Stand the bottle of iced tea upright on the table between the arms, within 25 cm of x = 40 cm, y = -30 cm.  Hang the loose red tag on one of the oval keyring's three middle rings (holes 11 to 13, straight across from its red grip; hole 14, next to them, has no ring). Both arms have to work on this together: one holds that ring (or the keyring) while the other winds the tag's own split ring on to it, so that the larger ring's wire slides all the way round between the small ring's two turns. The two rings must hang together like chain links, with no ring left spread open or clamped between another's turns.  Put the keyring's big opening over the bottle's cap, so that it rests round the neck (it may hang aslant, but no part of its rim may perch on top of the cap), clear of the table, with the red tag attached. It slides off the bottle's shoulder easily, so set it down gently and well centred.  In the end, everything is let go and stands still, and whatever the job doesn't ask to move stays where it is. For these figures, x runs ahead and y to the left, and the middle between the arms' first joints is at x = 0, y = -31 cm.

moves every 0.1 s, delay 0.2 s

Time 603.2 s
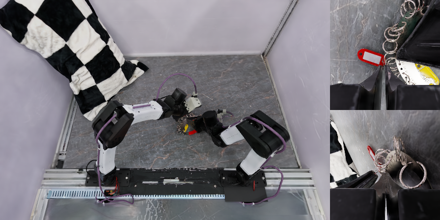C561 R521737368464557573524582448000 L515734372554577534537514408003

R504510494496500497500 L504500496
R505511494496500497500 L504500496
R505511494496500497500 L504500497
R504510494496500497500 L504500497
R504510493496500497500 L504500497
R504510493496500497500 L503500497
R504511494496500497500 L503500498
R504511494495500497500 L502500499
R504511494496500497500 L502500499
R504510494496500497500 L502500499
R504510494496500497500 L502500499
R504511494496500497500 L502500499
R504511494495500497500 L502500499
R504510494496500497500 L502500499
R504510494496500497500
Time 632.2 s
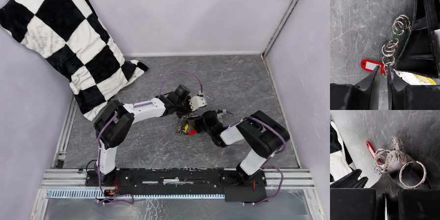C561 R521737368463557573524582448000 L521729372559576528523518404009

R504510494496500497500 L479519501493493529500
R505510494496500497500 L479518500493493527500
R505510495496500496500 L477518498493493526500
R504511494496500496500 L476517498494493520500
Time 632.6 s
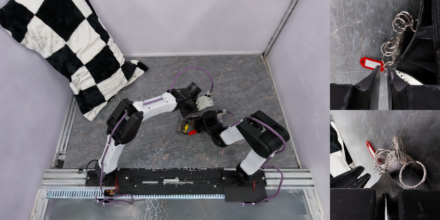C561 R521737368463557573524582448000 L522731373540588525521518404009

R504510494496500496500 L476516499496494515500
R504510494496500497500 L477515499497495511500
R505511494496500496500 L482512502498495508500
R505510494496500496500 L486512503499496506500
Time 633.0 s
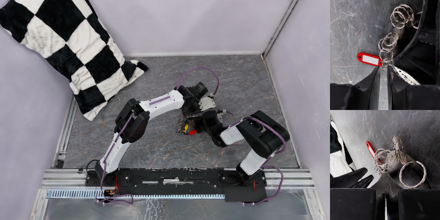C561 R521737368463557573524582448000 L520732372526594522521517404009

R505510494496500496500 L488511504499496505500
R505511494496500496500 L491510505499496504500
R505510494496500497500 L493508503499497503500
R505510494496500496500 L496503503
